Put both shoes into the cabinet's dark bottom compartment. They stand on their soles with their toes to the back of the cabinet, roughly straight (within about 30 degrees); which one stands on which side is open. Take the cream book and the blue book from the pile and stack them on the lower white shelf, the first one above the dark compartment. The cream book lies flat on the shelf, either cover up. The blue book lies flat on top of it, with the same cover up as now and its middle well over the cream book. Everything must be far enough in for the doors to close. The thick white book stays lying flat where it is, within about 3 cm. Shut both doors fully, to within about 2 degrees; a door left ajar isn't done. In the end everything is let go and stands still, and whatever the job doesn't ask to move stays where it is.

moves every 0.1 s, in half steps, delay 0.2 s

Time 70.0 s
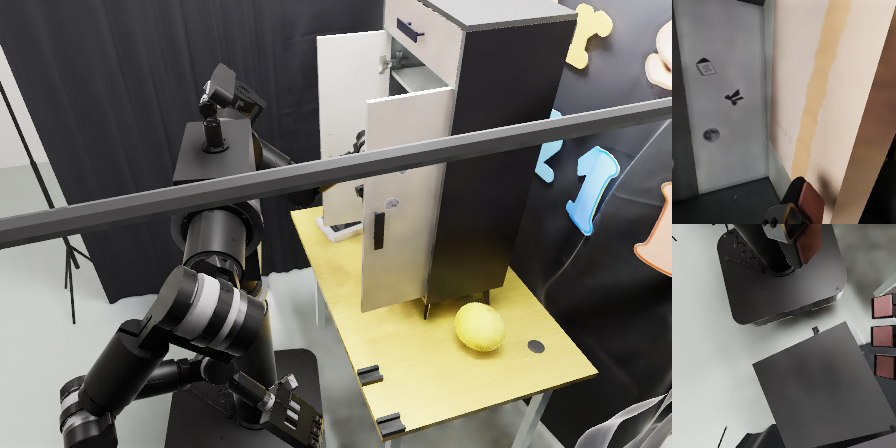C538 R461822444525565572515571431094e363742410 L554775640505539592440428534079e470752624 E500541

hold
L512500503
L523500507
L529500509
L533500510
L531500508
L527500507e522484519
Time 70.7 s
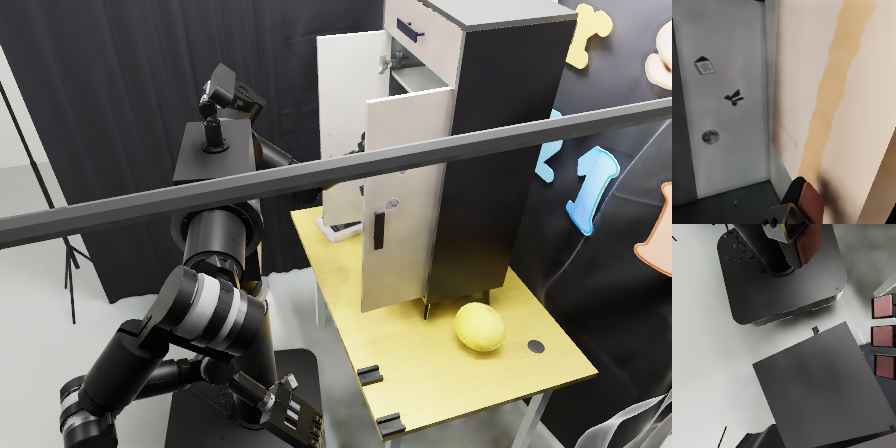C538 R461822444525565572515571431094e363742410 L559775641505539592440428534079e472750625 E500541

L513498506e514492516
L504498504
hold
hold
L479500493
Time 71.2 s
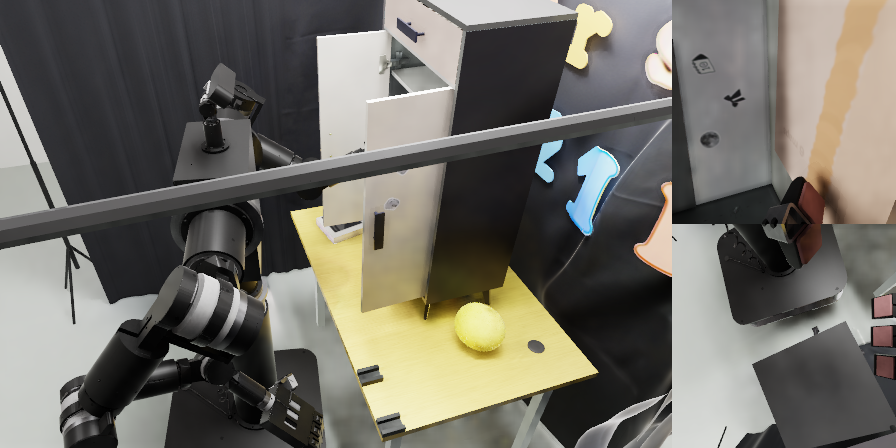C538 R461822444525565572515571431094e363742410 L564775643505539592440428534079e475748627 E500541

L457500487
L434502480
L414502474
L410502474
L412502474
L424490465500504496500
